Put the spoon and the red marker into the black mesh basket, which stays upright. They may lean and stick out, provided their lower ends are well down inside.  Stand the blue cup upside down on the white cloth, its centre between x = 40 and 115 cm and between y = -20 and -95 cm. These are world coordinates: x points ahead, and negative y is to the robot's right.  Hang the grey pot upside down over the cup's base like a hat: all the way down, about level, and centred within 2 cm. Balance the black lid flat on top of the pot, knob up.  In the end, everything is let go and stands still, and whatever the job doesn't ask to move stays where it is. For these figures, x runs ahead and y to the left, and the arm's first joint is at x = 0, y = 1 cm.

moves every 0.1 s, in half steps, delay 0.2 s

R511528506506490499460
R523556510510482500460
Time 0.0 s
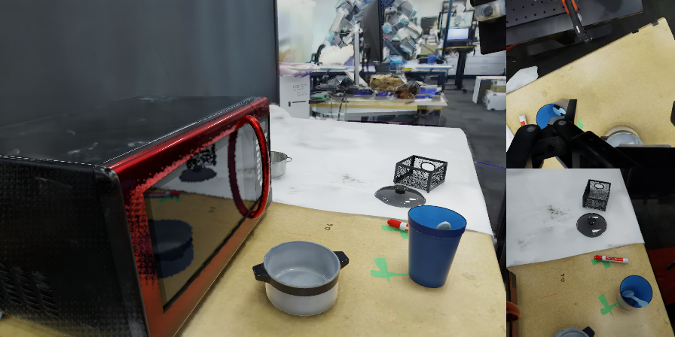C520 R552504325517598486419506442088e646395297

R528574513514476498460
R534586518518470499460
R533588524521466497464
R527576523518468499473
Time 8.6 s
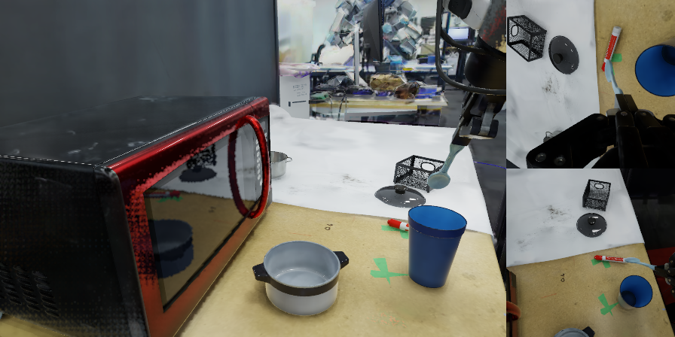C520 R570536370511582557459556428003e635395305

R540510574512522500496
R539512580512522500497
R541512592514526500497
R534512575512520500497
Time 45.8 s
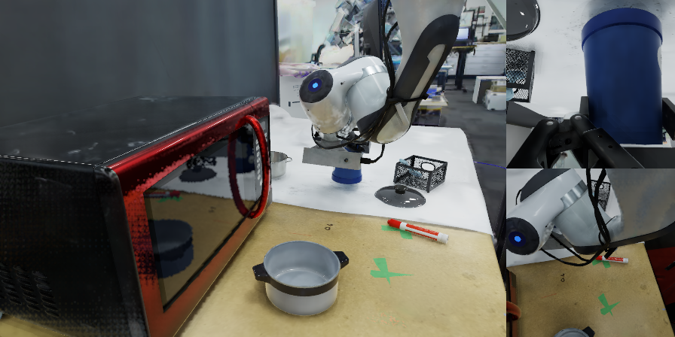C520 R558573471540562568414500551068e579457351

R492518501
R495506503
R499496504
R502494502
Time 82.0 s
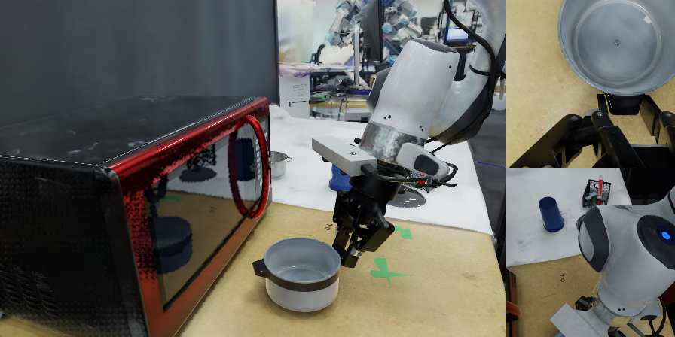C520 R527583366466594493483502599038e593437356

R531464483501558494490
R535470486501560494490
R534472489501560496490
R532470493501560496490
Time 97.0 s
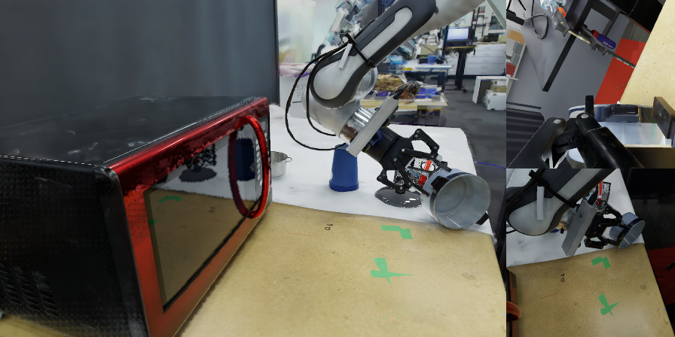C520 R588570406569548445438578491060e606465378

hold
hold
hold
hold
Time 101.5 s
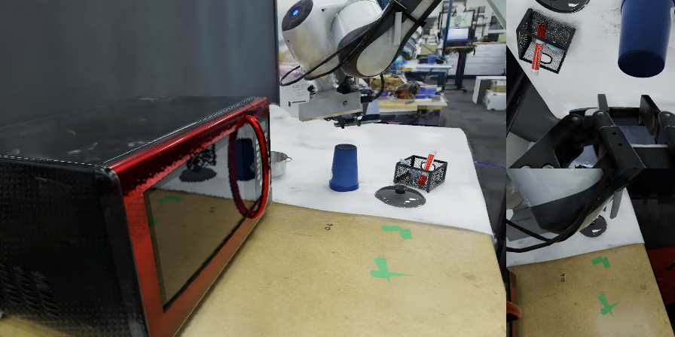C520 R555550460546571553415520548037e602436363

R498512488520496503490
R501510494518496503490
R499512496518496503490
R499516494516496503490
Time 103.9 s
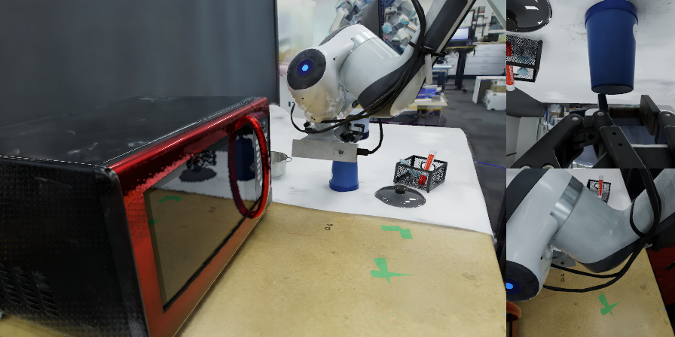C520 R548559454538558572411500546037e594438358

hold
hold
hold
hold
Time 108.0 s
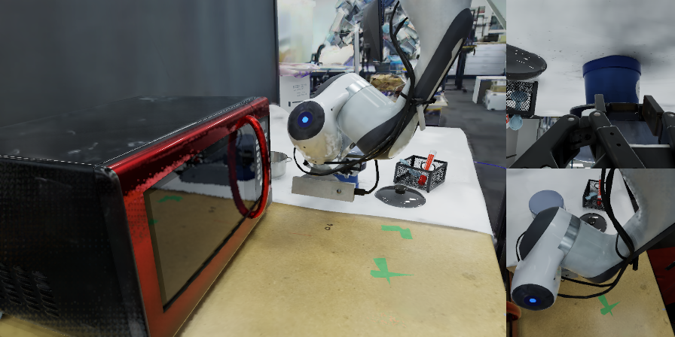C520 R548580454537558573411500546046e589454362

R502498498
hold
hold
hold
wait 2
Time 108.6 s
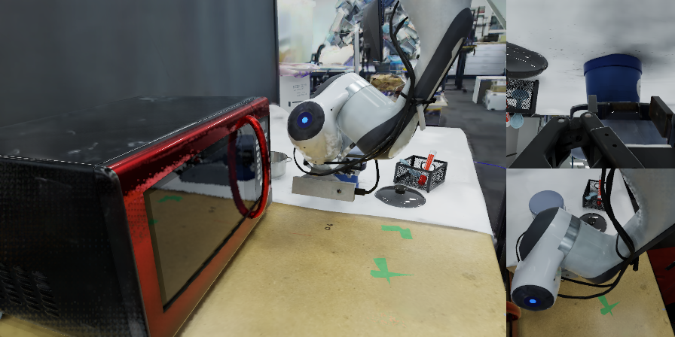C520 R548580454538557573411500546055e589454362

hold
R491470468495500503500
R482440438493500505500
R505414434480504513500
R536400441468508519500
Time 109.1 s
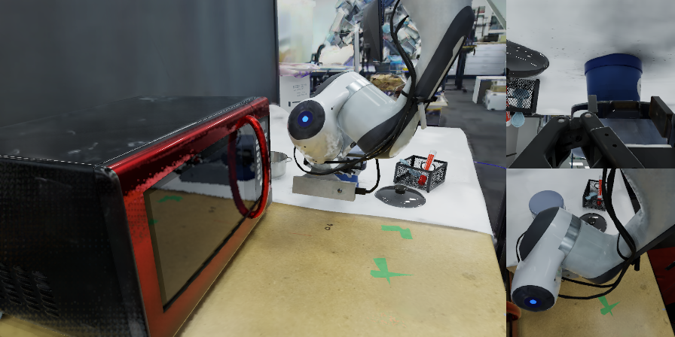C520 R547579453537558573411500545055e590451362

R569402461459512526500
R591410477452512531500
R598428484450512532500
R594442483450512534500
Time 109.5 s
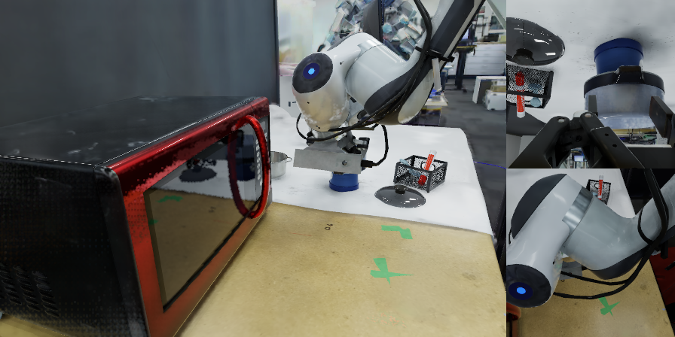C520 R550565446535568565412500548055e597437360

R584466482450512534500
R574482482452510535500
R567506485454510535500
R564522490456510535500
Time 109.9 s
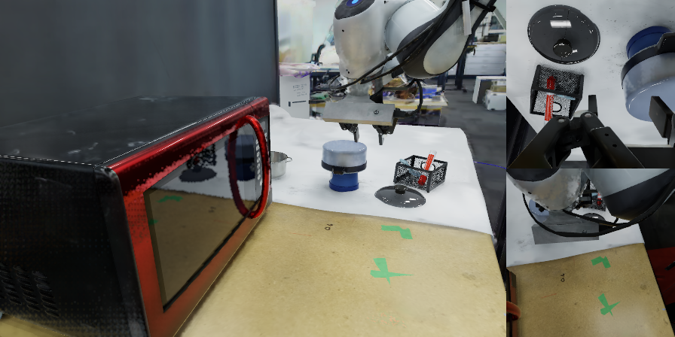C520 R565557446528585544415500553055e615423361

R558540495458510536500
R546546502462510532500
R533548508469510529500
R509538510480508523500
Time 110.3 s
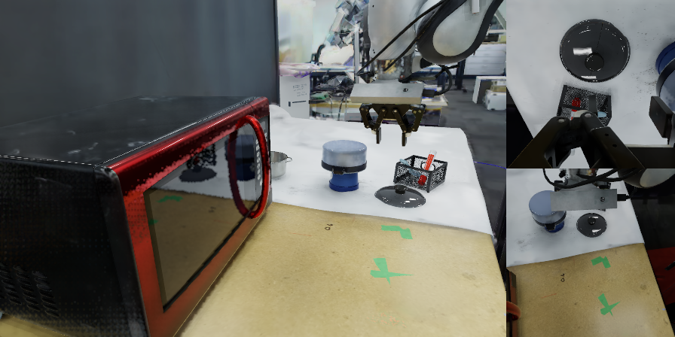C520 R578559444518596522418502557055e627421364

R498538512484508522500
R491534515487508520500
R493530517487508520500
R496528524488508520500
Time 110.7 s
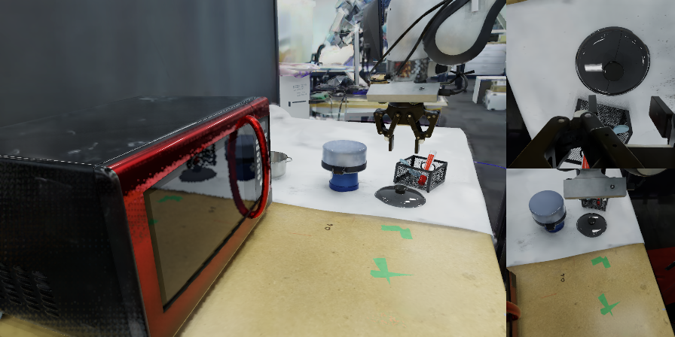C520 R584564443512599511419503558055e634423368

R495526528489508518500
R495524528491508517500e518532527
R491524527491508517500e516532527
R491522527491508515500
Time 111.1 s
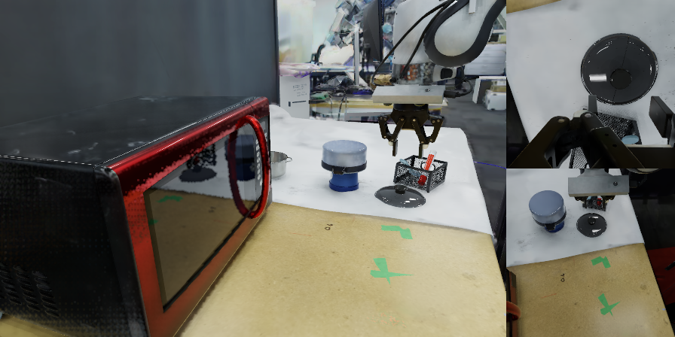C520 R587567442508600505419503559055e637425370

R491520527493508515500
R491516529496508513500
R488512526496508512500
R485508528498506510500
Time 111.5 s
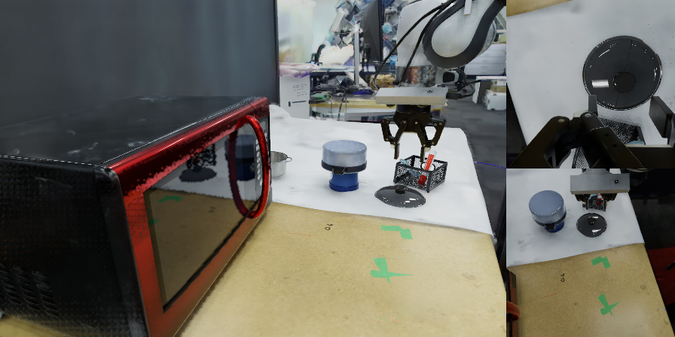C520 R588569442505600501420503559055e639426371

R484506526498506510500
R484506526498506510500
R488508522499506508500
R493508517499504506500
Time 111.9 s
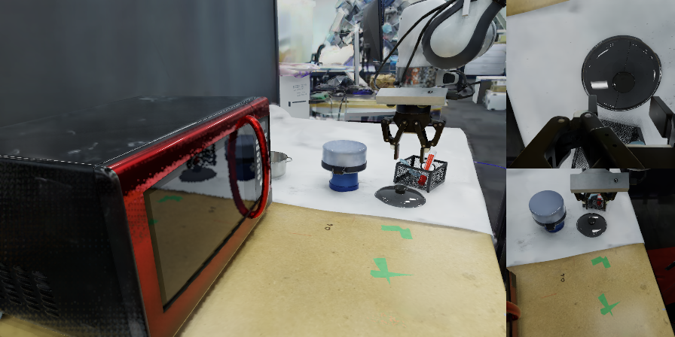C520 R587570443503600500420503560055e639428372

R494506509
R495502503
hold
R498496498
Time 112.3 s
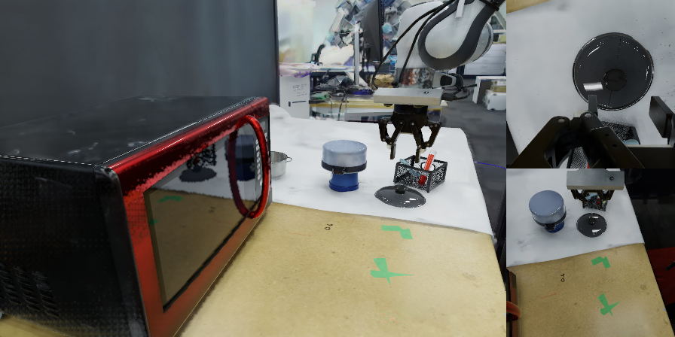C520 R586571446500600499421501562055e640430374

R501496496
R503496496
R505496497
R505496497
R505498497
R505498497
R505498497
R503528496
R503552496
R500570498
R498564500
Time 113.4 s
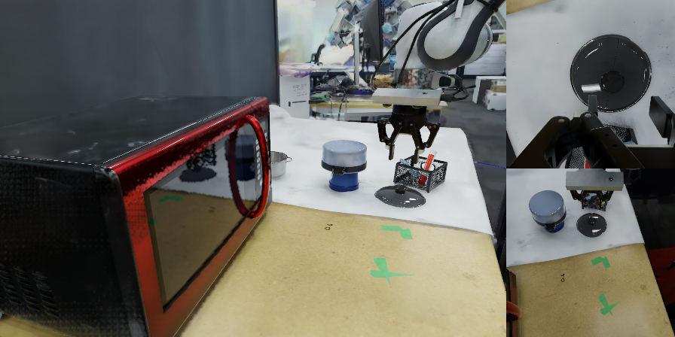C520 R586572445499600499421500562055e640431375

R495564505
R496556512
R497552518505500497500
R497548518505500495500
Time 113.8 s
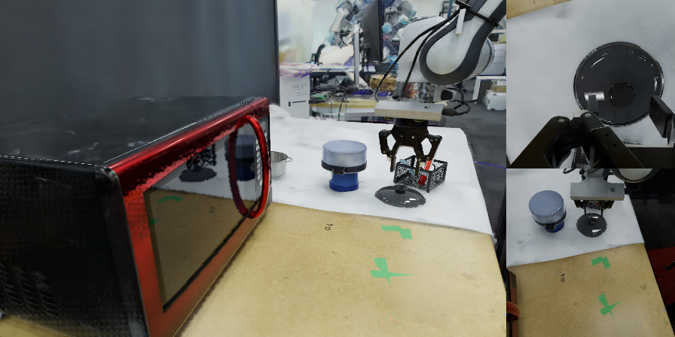C520 R586579443498600498421500562055e639434377

R495544517505500495500
R495540517505502495500
R493538517
R495538517
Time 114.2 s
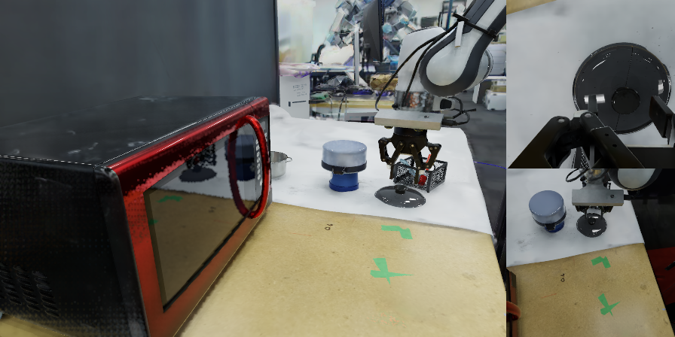C520 R586584443499600498421500561055e638437378

R495538515
R495532515
R495526515
R495520515
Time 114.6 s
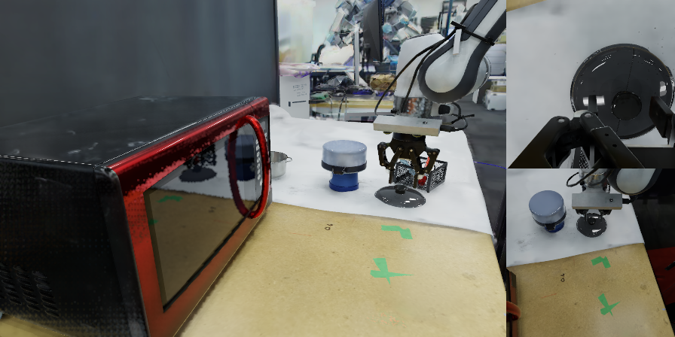C520 R586587443499600498421500561055e638439379

R497518516
R496516512
R497512508
R499506504
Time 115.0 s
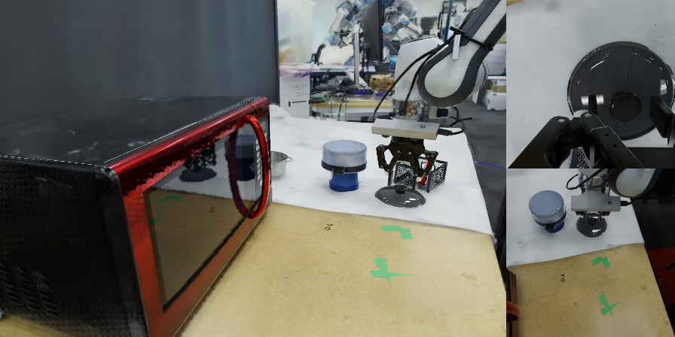C520 R586589444500600499421500561055e637441380

hold
hold
R502496500
R502496498
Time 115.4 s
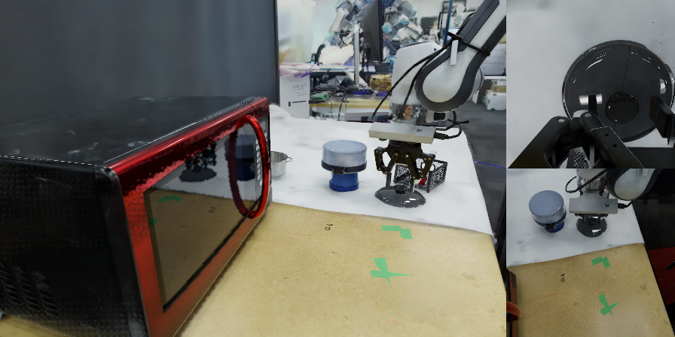C520 R585590445501600500422500562055e636443381

R503498496
R503498496
R503498496
R503498496
R503498496
R503498496
R503498496498498502460
R503498496498498502460
R501498496498498502460
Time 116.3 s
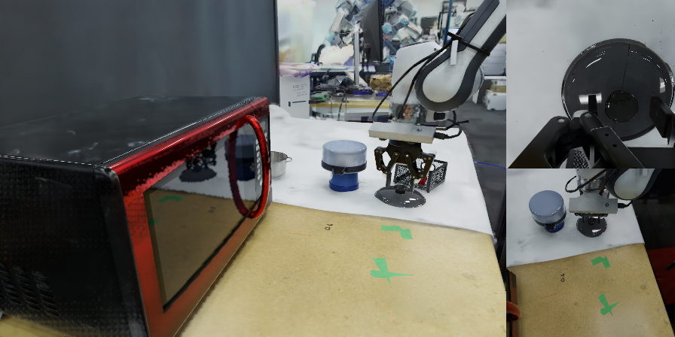C520 R585590445501600500422500562054e636443381

R501498496498498502460
R499498496498498502466
R497498495498498500469
R499498496498498500469
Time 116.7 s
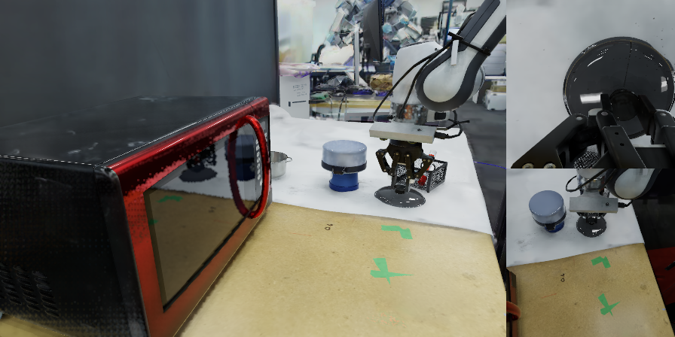C520 R586590446501600500422500562031e636443381

R498498498500498500469
hold
hold
hold
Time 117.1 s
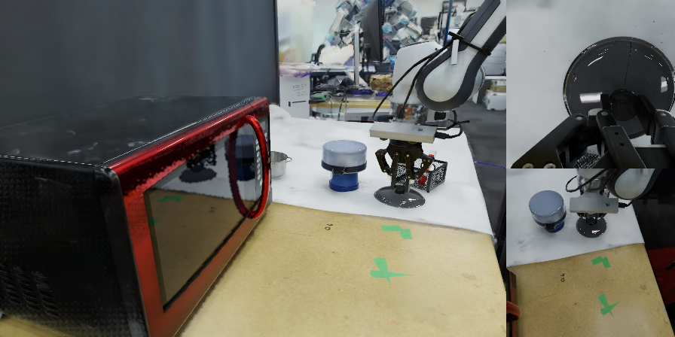C520 R586590445500600500421500562031e637442381

hold
R500454486497502495490
R500410474493504493490
R499376445486506486490
R499356421483510479490
R498352404480512474490
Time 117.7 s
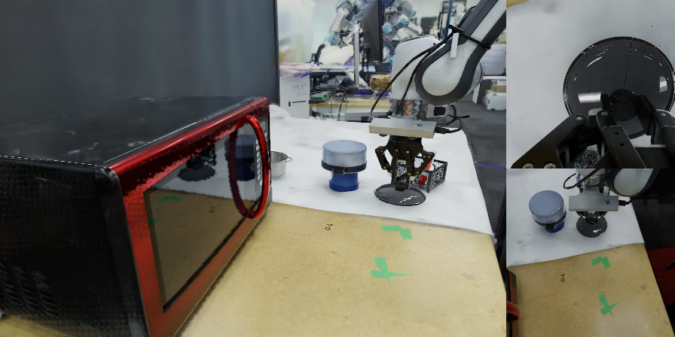C520 R585586444502600498421503562031e637439379

R496354400480514472490
R479366444486516477490
R461376491492518485490e459454453
R451414540501516496490e463488482
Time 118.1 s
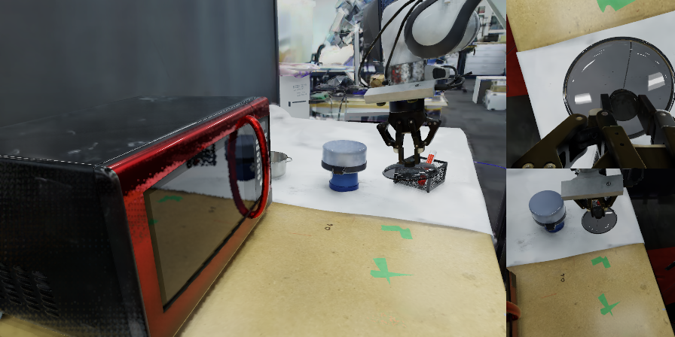C520 R584565432513598487424518562031e636426371

R445448572508514503490
R448476591509512508490
R463496575507510505490
R459506578507510507490
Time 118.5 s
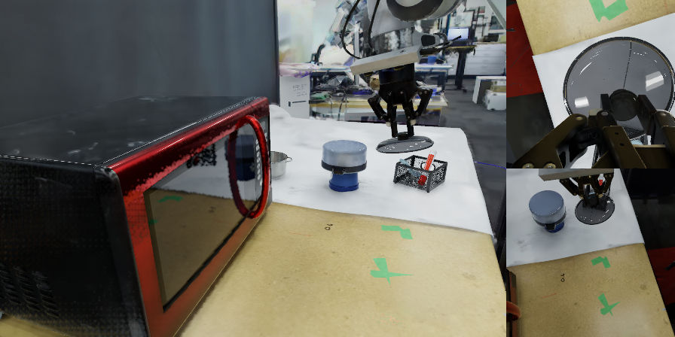C520 R578550435515598487427520565031e632421366

R451510585507508509490
R445508596508508512490
R452508581507506509490
R451510587509504510490
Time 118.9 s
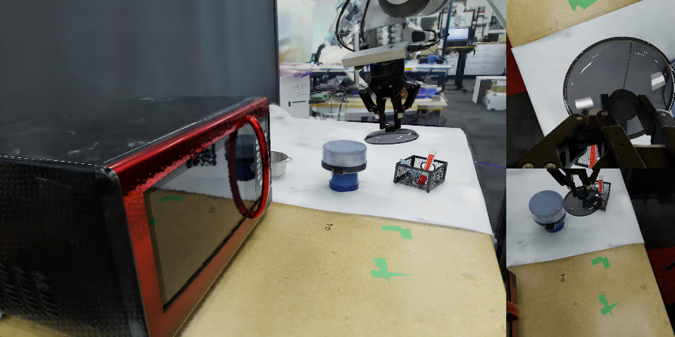C520 R574548445511599491428514568031e631424368

R450510591508504512490
R447508597510504512490
R453510587509504510490
R460528570507502507490
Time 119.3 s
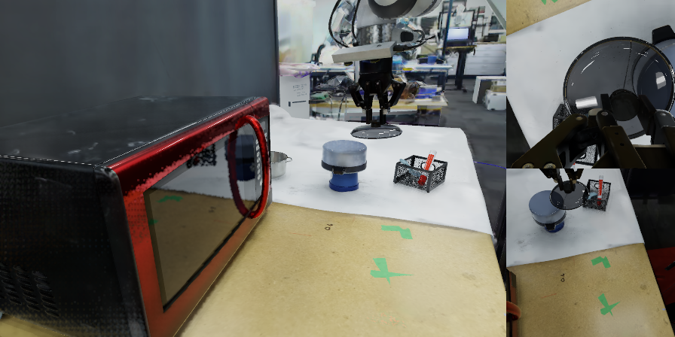C520 R569547455506600495429508570031e630429372

R467544553505502505490
R473550542503502505490
R475550538506502503490
R477544539506502503490
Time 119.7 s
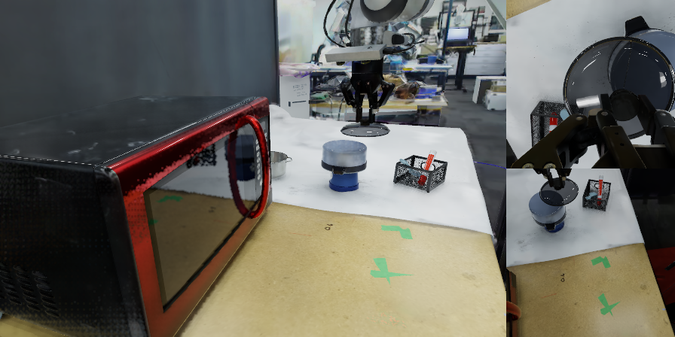C520 R565549462502600497429504571031e628435375

R480536537508500503490
R482532537508500501490
R482530536508500501490
R484530536508500501490
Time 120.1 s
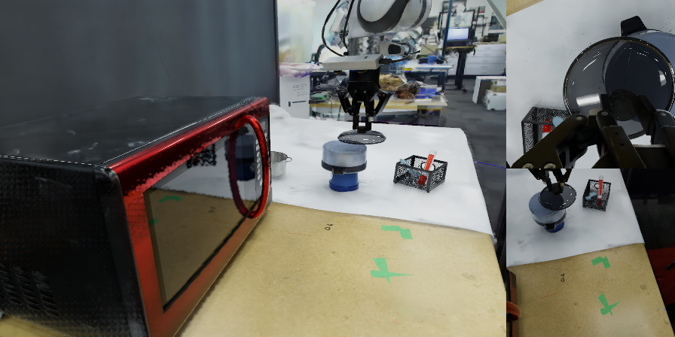C520 R564554463501600496430503571031e627439377

R484530534508500501490
R485524532508500501490
R487520530508500499490
R487516528508500499490
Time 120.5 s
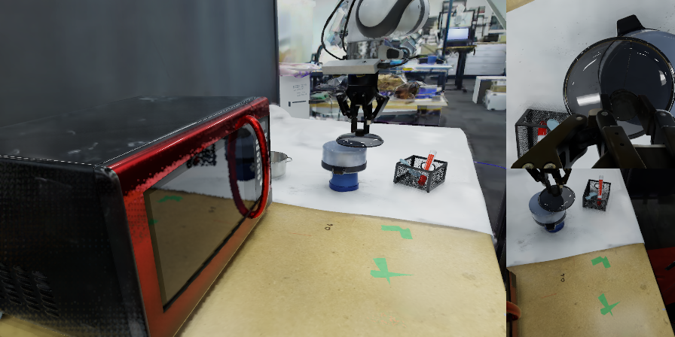C520 R563556464500600497430503571031e627441378

R488514526506500499490
R489514527506500499490
R489514527506500499490
R490514523506500499490
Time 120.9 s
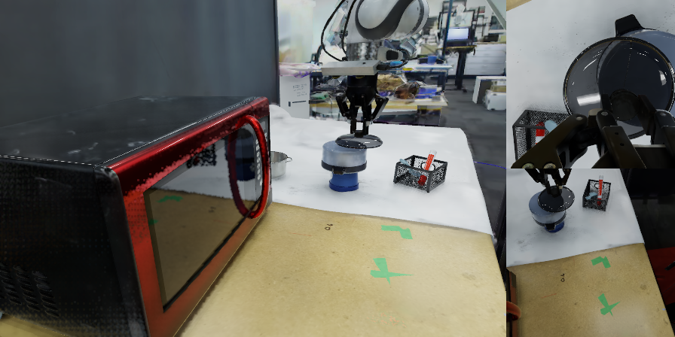C520 R563557465500600497430502571031e626441378

R491510515
R496506510
R499500504
R502496502
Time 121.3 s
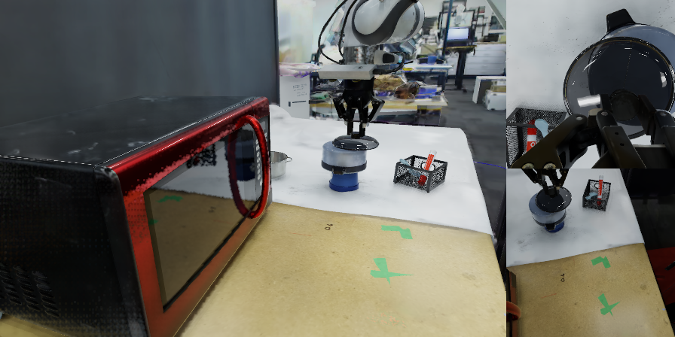C520 R561559468501600499429501571031e625444379

R502496498
R503498496
R503498494
R503498494
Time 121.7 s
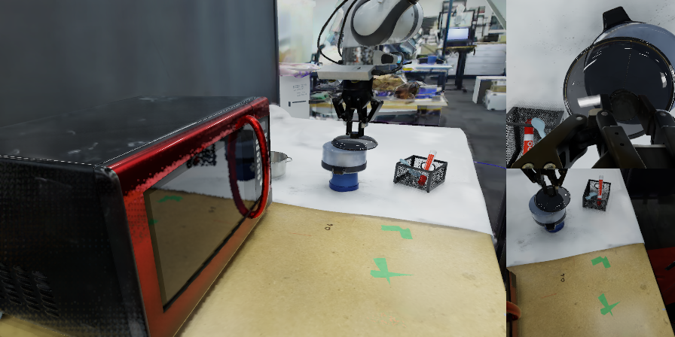C520 R561559469500600500429500571031e624444379

R503498494
R503498494
R503498494
R503498494
R492496497
R484494497
R478492500
R478492500
R477494502
R477500504
R477504506
R477508506
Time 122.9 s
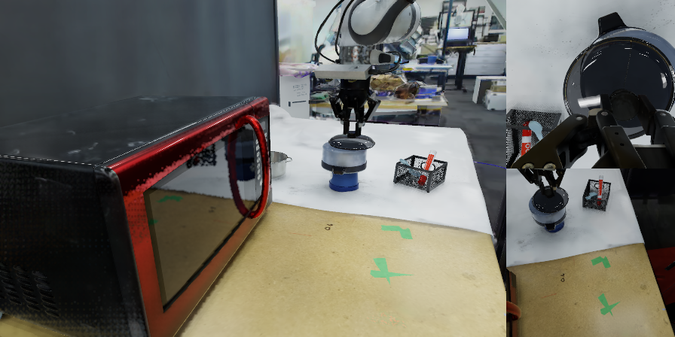C520 R559558468500600501429500571031e623444379

R479510507
R485510506
R489506506
R493504505
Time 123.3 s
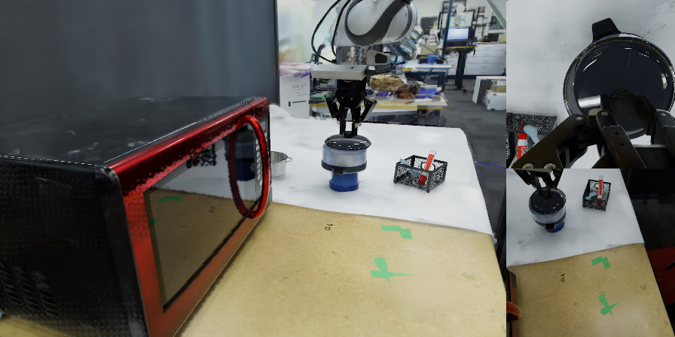C520 R556558468500600501429499571031e622445379

R495504505
R495504505
R495504503
R493504503
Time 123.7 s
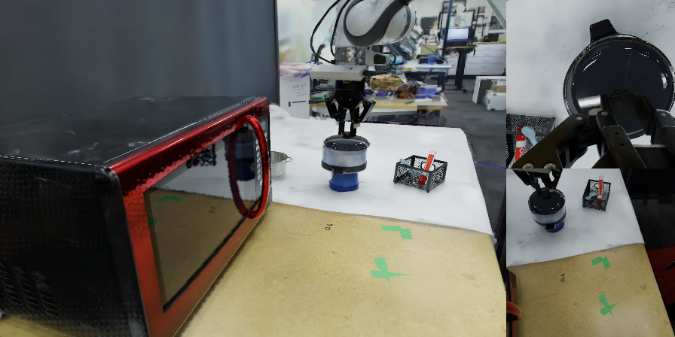C520 R556559469500600501429499571031e622446379

R495504503
R497502504
hold
hold
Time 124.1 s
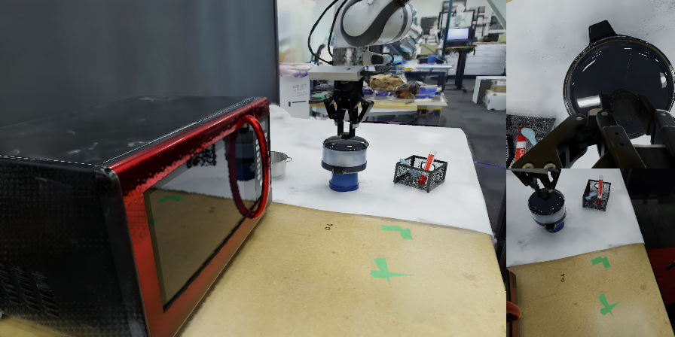C520 R555559469500600500430500571031e621448379

hold
hold
hold
hold
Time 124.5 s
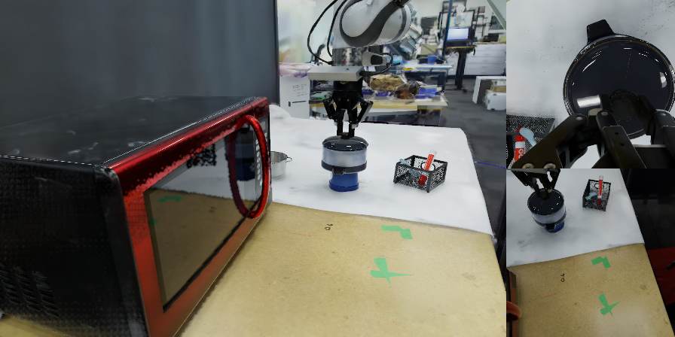C520 R555559470500600500430501571031e621448380

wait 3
R500498498500500500519
R500498498500500500519
R500498498500500500519
R500498498500500500513
R500498498500500500505
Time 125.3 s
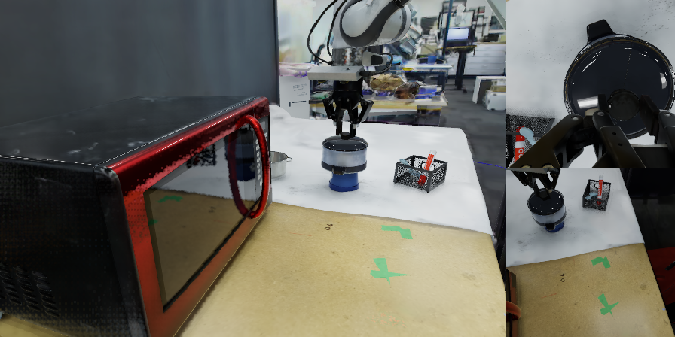C520 R555559470500600500430501571041e621448380

R500498498
R500498498
R500498498
R500498498
R500498498
R500498498
R500498498
R500454498
R500410498
R501368496
